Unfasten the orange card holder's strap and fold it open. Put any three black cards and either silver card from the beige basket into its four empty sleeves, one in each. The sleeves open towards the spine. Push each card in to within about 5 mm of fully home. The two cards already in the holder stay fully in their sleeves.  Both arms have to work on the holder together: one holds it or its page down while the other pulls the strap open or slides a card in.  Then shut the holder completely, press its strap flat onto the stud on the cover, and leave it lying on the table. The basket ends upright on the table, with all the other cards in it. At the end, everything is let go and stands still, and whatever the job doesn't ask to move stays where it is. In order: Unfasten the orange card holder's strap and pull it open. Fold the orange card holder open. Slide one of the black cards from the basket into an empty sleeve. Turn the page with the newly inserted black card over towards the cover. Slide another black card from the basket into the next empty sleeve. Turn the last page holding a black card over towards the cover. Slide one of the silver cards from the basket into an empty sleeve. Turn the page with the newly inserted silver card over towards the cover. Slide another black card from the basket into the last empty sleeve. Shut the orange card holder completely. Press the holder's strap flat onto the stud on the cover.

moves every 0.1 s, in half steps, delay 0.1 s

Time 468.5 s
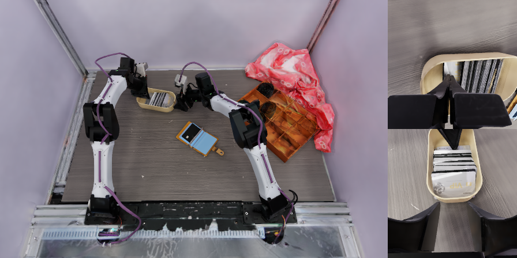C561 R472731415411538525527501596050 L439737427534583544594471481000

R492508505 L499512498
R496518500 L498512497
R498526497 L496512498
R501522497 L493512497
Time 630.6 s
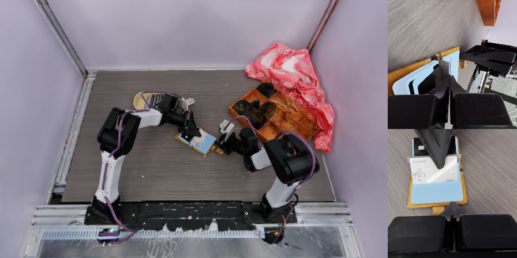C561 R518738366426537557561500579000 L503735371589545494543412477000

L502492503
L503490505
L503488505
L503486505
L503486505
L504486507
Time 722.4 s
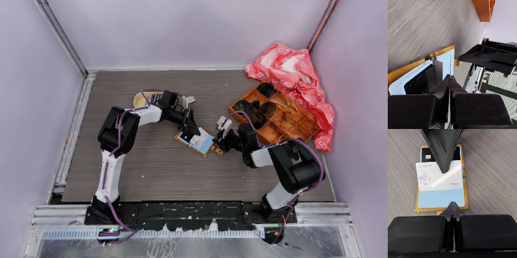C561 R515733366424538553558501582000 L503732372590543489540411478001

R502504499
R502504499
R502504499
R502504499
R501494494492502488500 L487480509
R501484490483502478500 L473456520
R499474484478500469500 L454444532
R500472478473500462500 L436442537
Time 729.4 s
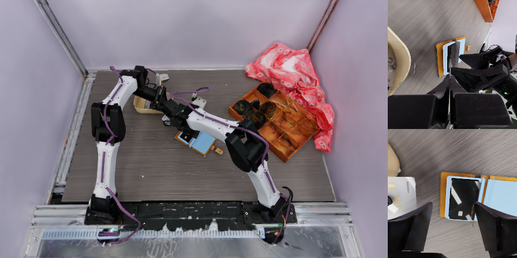C561 R487730379515582555586516452077 L472720393586551491547416474001

R532514494497512485500 L502494499
R535510492499510484500 L502494499
R535506492499508484500 L502494499
R535504492499506484500 L502496499
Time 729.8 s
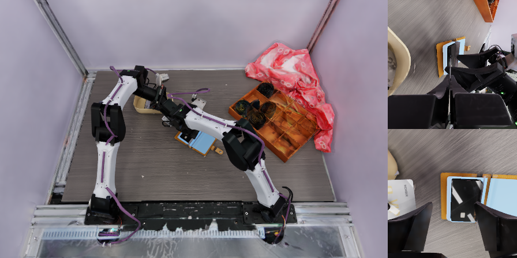C561 R486732379516583554585516449077 L472720393586551491547416474001

R535504492499506484500 L502496499
R534504494499506484500 L502496499
R532504494500504486500 L502496499
R523504495500504488500 L502496499
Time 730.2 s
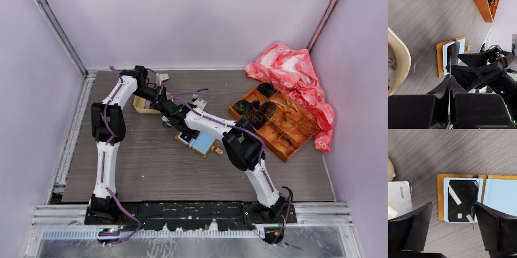C561 R489732378521582553584513448077 L472720393586551491547416474001

R515504497498502494500 L502496499
R509504496 L502496499
R503504498 L500496500
L500496500
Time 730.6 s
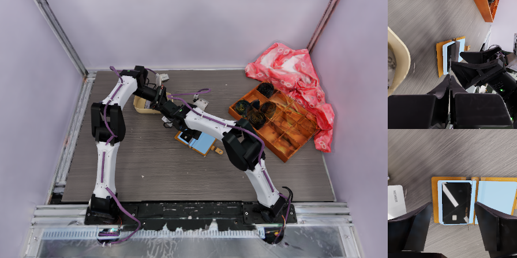C561 R491732378524581553584510447077 L472720393586551490547416474001

hold
hold
hold
hold
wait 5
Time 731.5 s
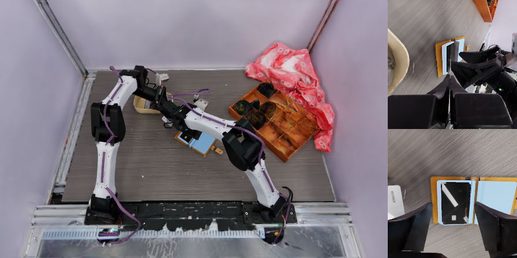C561 R491732378524581553584510447077 L472720393586550490547416474001

hold
R496500500
R496504500
R496510500
R496514500
R496516500
R496516500
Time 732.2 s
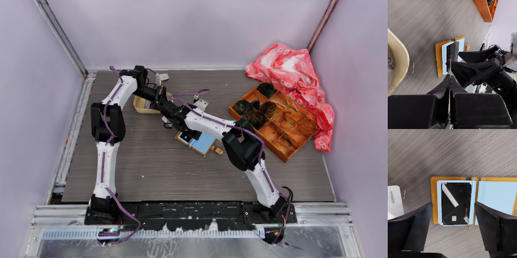C561 R490733378523581553584510447077 L472720393586550490547416474001

R496516500
R497514499
R497512499
R500510500
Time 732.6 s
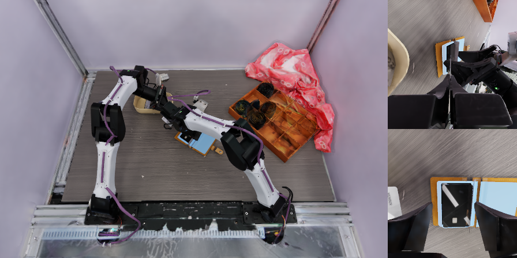C561 R490734378523581553584510447077 L472720393586550490547416474001

R500508500
R499508498
R499506498
R499506498
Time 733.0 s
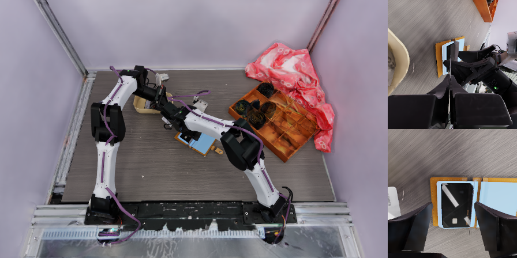C561 R490735378523581553584511447078 L472720393586550491547416474001

R499506498
R499506498
hold
hold
hold
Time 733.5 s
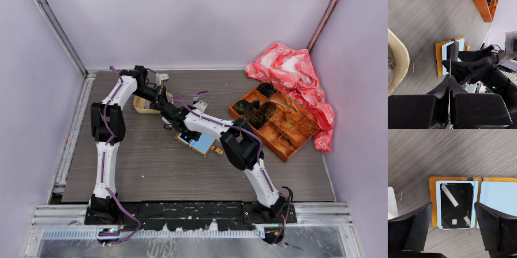C561 R490735378523582553584510447078 L472720393586550491547416474001

hold
R502500499
R503502498
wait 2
R498492501503500501495
R498492504503500501495
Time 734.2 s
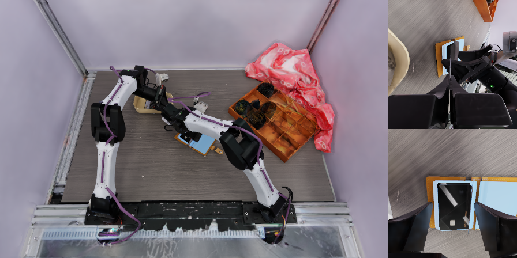C561 R491737377524582552584509447077 L472720393586550491547416474001

R499492503503500501494
R499492503503500501494
R499492503503500501495
R499492503503500501494
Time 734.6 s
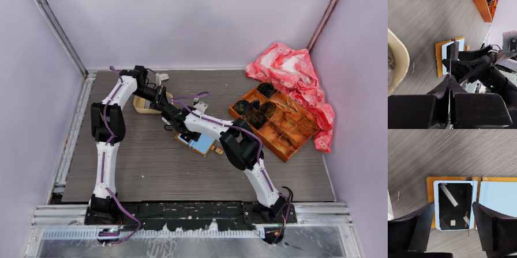C561 R490737377523582552584510447068 L472720393586550491547416474001

R501492502502500499494
R501494502500500500494
R501494502500500500494
R501494502500500500495
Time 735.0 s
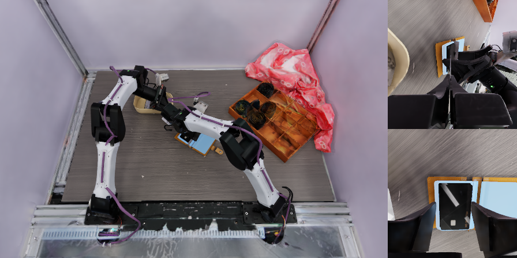C561 R490737378523582553584510447063 L472720393586550491547416474000

R500494500500500500495
R502494499500500500494
R502494499500500500495
R502494499500500500495
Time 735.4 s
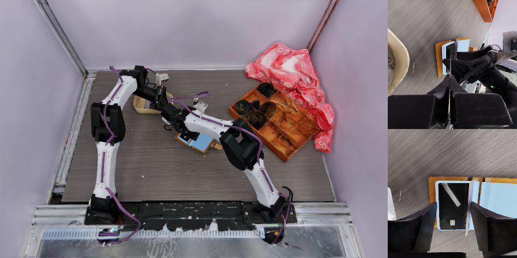C561 R490736378523582553584511447060 L472720393586550491547416474001

R502494499500500500494
R502496499500500500495
R502496499500500500495
R502496499500500500507
